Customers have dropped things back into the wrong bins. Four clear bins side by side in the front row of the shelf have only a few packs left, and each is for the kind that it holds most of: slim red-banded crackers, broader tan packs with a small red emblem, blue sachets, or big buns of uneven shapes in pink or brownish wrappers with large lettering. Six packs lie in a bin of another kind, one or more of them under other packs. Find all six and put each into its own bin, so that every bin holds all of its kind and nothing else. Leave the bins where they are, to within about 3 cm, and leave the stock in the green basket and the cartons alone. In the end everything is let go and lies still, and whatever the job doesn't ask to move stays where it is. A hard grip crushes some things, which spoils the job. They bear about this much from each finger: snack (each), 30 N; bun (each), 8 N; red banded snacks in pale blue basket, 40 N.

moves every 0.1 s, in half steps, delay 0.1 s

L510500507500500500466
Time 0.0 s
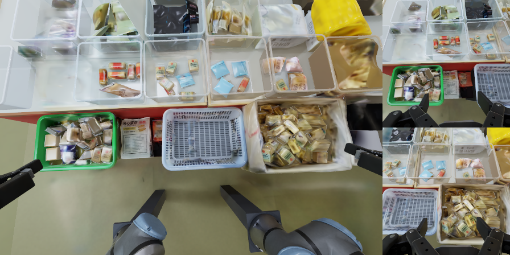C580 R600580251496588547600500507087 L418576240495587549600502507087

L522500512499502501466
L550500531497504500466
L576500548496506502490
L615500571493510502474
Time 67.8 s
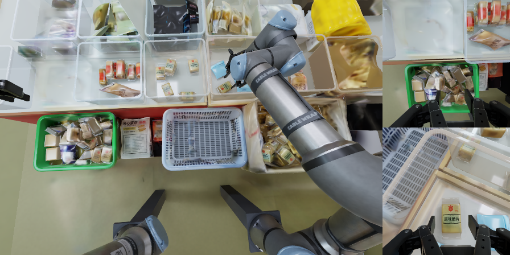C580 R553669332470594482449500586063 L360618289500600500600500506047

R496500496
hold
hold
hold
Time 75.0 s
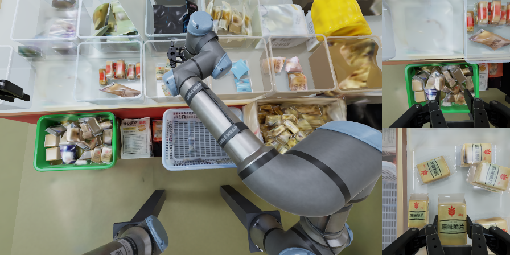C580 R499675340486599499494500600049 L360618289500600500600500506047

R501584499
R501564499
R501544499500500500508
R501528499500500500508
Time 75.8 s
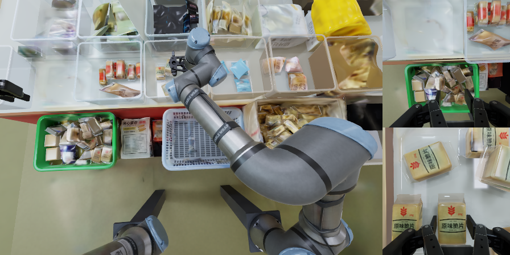C580 R499685340486599499494500600057 L360618289500600500600500506047

R501508499
R501506499
hold
hold
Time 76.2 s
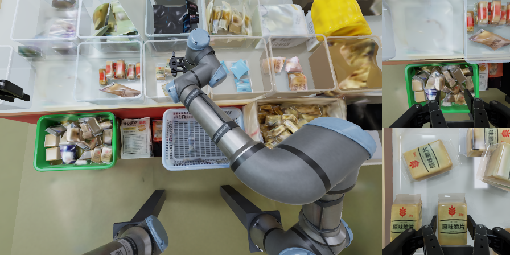C580 R499686340486599499494500600057 L360618289500600500600500506047

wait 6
R500486500
R500474500
R493438499
R484400499
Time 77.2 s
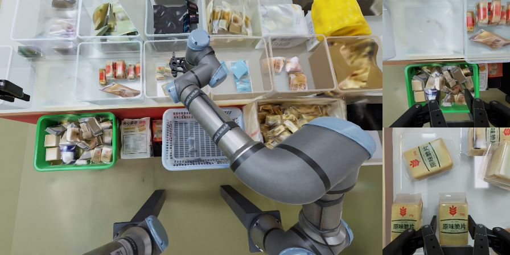C580 R500686340486599499494501600057 L360618289500600500600500506047

R452360495502504504520
R422332489500508508520
R376314482500514514520
R341306476500518517520
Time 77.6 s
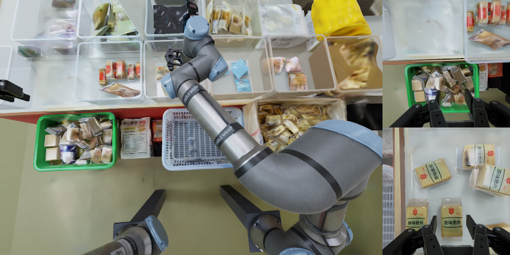C580 R493669339484599499496500600066 L360618289500600500600500506047

R310330471499522521512
R290356465499522524500
R278400463499524524500
R274442462498524526500
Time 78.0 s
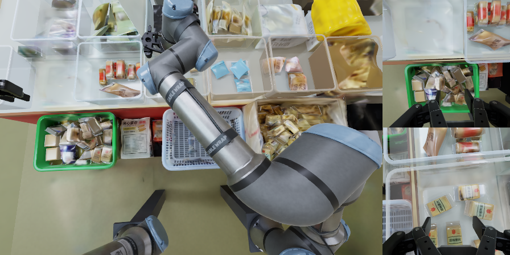C580 R471649336475597501505500600077 L360618289500600500600500506047

R271484462498524526500
R268514462496524527500
R270556463496524527500
R270592463495524526500
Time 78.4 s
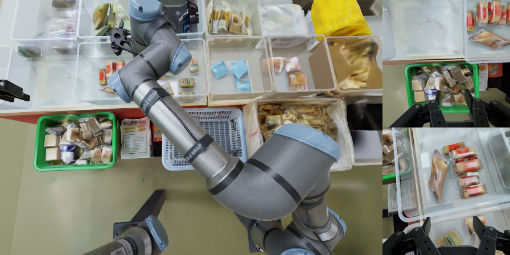C580 R443648332466594503515502599077 L360618289500600500600500506047

R288606464494522524500
R308610466495520523500
R349590472495516517500
R385572479498512514500
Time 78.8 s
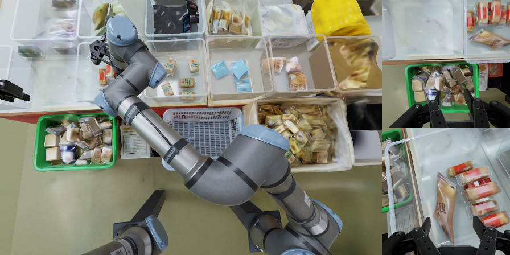C580 R419660328457590504524506597077 L360618289500600500600500506047

R425546486497508509500
R456528491499504504500
R474514495
R487508496
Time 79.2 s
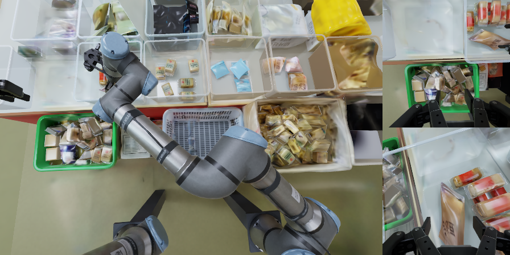C580 R410665327454589505526508596077 L360618289500600500600500506047

R493504496
R497504497
hold
hold
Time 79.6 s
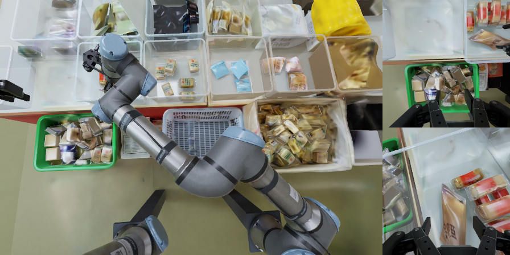C580 R410666326454589505526508596077 L360618289500600500600500506047

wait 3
R500508503
R500514506500502497500
R502536507
R502554507
R500570506
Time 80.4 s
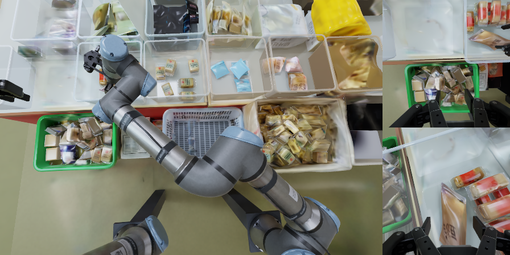C580 R410669327455589505527508596077 L360618289500600500600500506047

R499580504
R500584503
R501582501
R501572501
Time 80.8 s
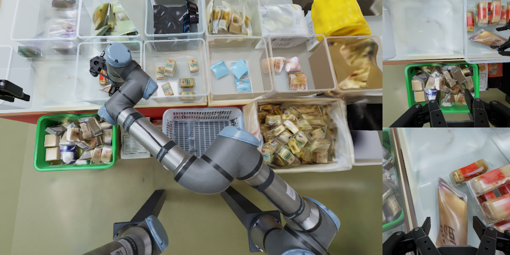C580 R409678327455589505527508596077 L360618289500600500600500506047

R501564501
R501548501
R501536501
R501524501499500499488
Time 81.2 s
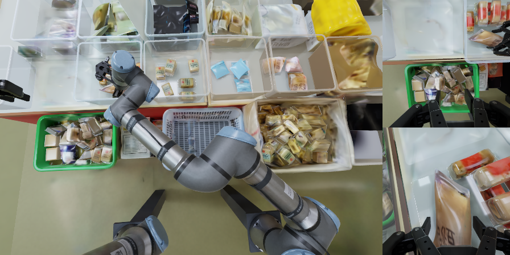C580 R409685327455589505527508596077 L360618289500600500600500506047

R501514501499500499488
R501508501499500499488
hold
R501500501500500500495
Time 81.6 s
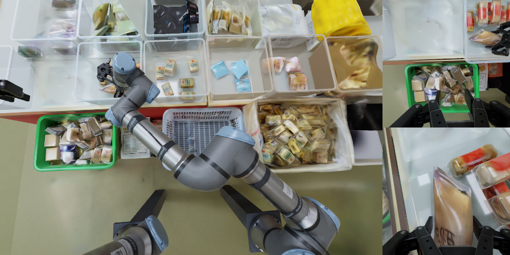C580 R410687327456590505527508596066 L360618289500600500600500506047

hold
hold
hold
hold
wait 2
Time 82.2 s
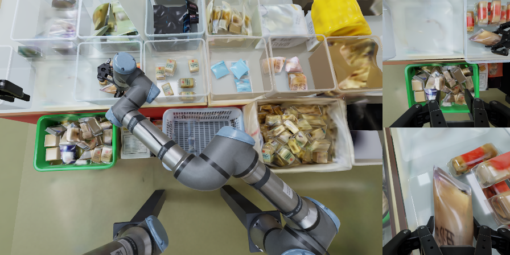C580 R410687327456590505527509596066 L360618289500600500600500506047

R499496501
R499484501
R499472501503500503500
R499438501
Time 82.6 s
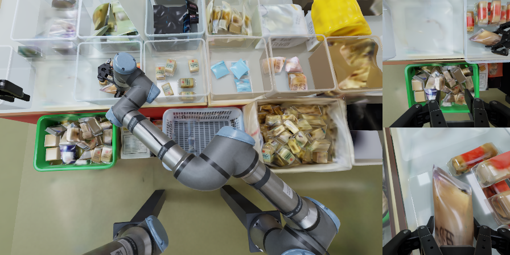C580 R410687327456590505527508596066 L360618289500600500600500506047

R497406500506500506500
R497368500507500507500
R496340499509500508500
R501320499509500508500
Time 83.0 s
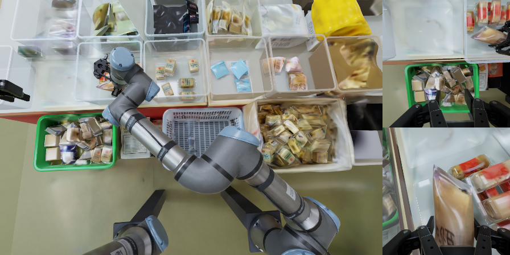C580 R410675328454588507527507596066 L360618289500600500600500506047

R507308498507498507500
R531320499504496501500
R557334501501492496500
R562374504500492494500
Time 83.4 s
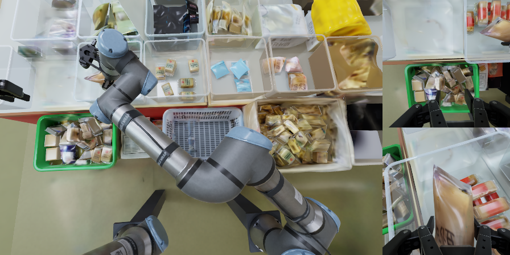C580 R412654328452587509526505596066 L360618289500600500600500506047

R562410504498490493500
R545446502497492494500
R528470499497496497500
R516484498
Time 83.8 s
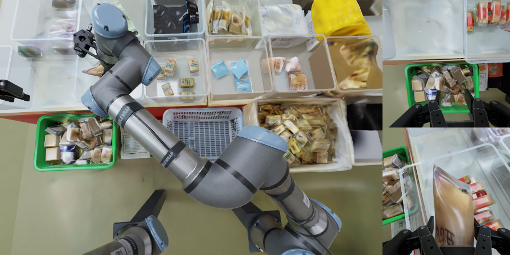C580 R419644328455589507523505597066 L360618289500600500600500506047

R507488498
R501494499
hold
hold
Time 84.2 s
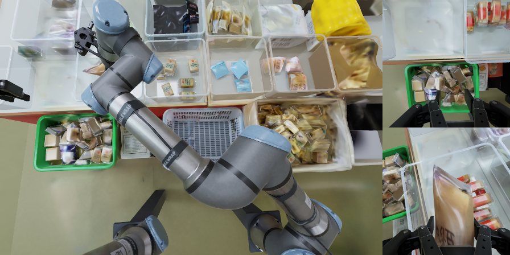C580 R420643328455589506523505597066 L360618289500600500600500506047

hold
hold
hold
hold
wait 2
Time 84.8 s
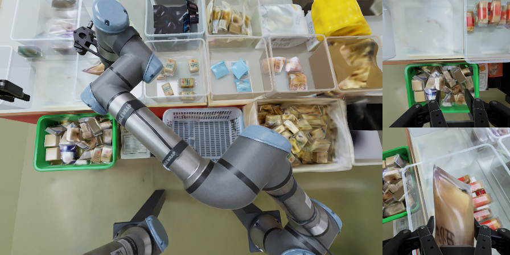C580 R420642328454589506523505597066 L360618289500600500600500506047

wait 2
R513500501501498499500
R526498502501496499500
R561498506501492496500
R592492511501488496500
R636492514503482494500
R670494516501478493500
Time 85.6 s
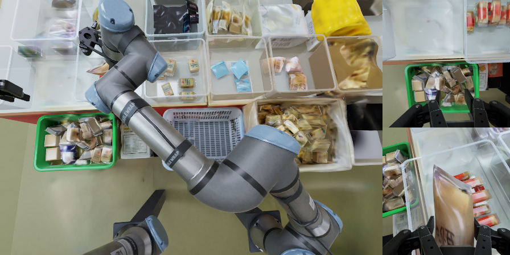C580 R427643329456590505519505598066 L360618289500600500600500506047

R697494517501474493500
R715494517503474491500
R724496517503472491500
R727496517503472491500
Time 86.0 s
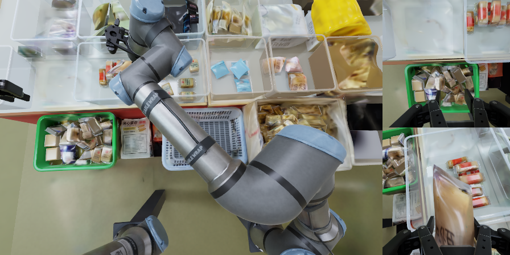C580 R451642331459591501509503600066 L360618289500600500600500506047

R728496519501470493500
R730498517501470493500
R730498517501470493500
R730498517500470494500
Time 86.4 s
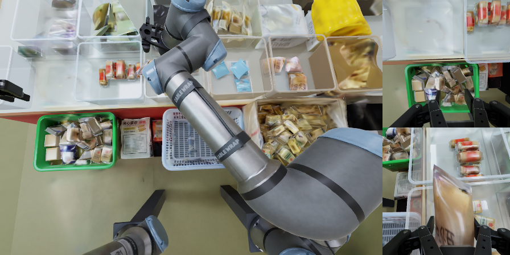C580 R475642333462592497499503600066 L360618289500600500600500506047

R730496517500470494500
R730496517500470494500
R730496517500470494500
R731496516500470494500
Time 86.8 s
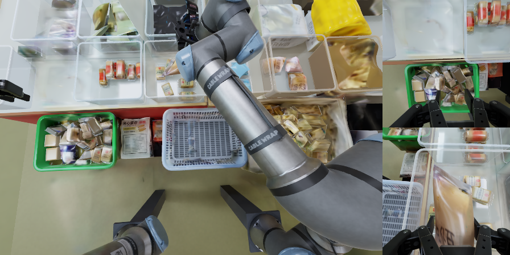C580 R505642336465593492485503599066 L360618289500600500600500506047

R731498516500470494500
R732498517498470496500
R732498517498470496500
R731496519498470496500
